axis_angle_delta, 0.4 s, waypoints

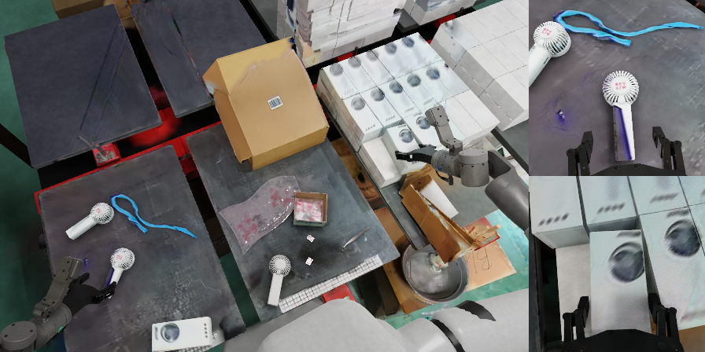R 417 -554 118, 64 -9 -76, -14 -99 0, 71. L 448 395 79, 48 -43 -76, -66 -75 0, 72. Camera 121 66 1043, 39 -18 -90, -42 -91 0

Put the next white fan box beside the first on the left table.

right position: 0.3 0.0 -0.5; rotation: 0.38 0.40 0.84 0.1; gripper: 4.8
left position: 0.0 0.0 0.0
